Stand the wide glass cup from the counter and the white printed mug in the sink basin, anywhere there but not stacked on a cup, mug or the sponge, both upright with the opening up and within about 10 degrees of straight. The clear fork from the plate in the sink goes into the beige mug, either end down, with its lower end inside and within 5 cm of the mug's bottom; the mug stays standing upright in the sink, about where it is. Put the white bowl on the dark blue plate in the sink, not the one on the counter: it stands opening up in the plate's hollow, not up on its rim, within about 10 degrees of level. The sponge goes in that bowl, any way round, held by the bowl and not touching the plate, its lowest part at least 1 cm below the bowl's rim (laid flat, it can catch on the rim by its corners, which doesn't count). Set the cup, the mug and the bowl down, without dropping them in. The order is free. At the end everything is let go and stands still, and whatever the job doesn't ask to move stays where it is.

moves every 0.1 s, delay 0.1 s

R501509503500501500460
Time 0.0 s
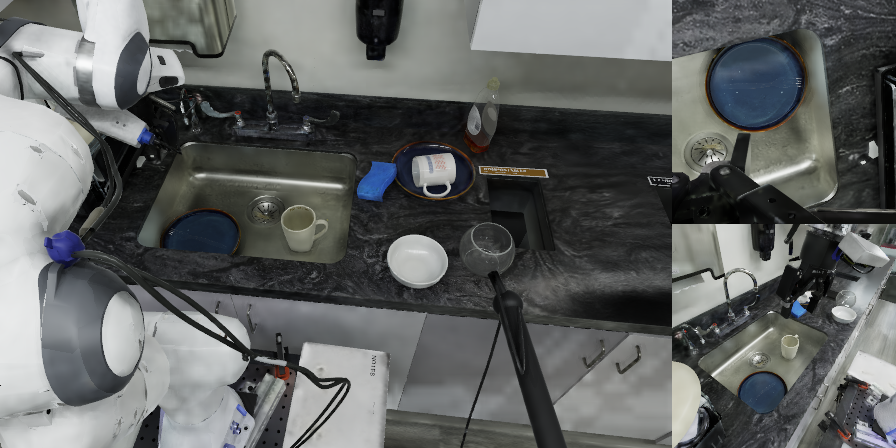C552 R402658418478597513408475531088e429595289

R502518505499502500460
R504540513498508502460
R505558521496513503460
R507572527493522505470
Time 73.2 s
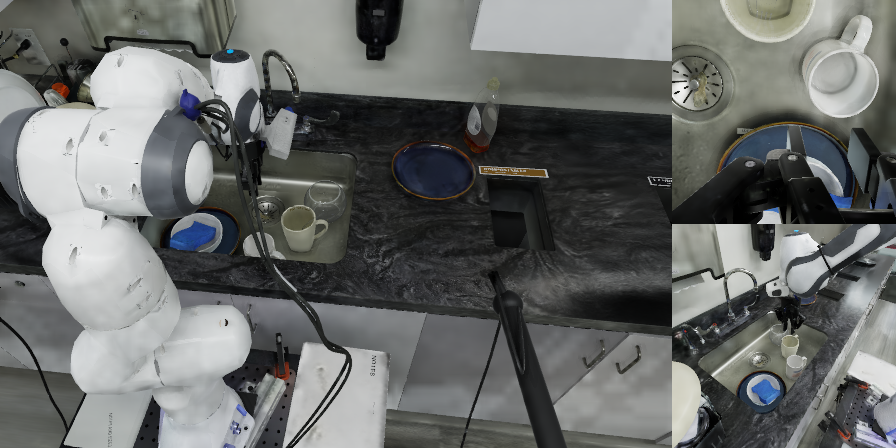C552 R448711442500600498491498400033e437590339

hold
hold
hold
hold
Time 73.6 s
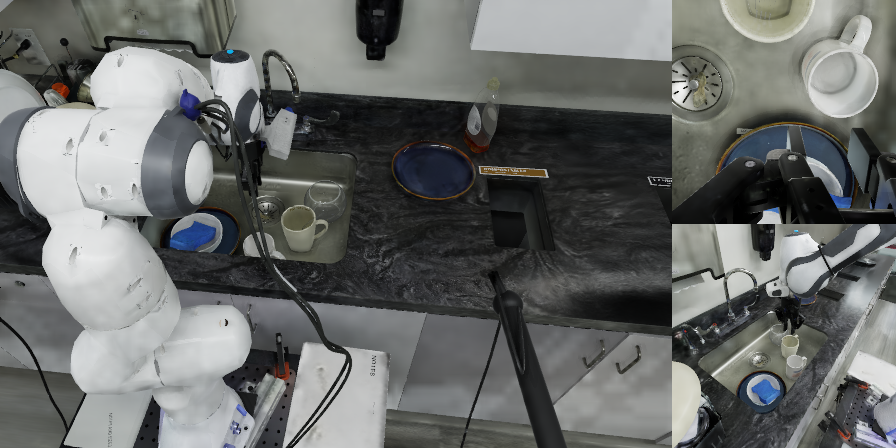C552 R448711442500600498491498400033e437590339

hold
hold
hold
hold
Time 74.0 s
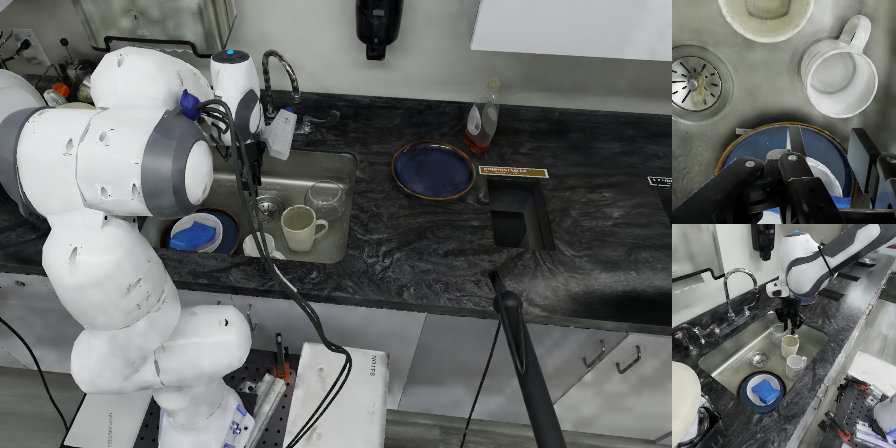C552 R448712442500600498491498400033e437590339

done
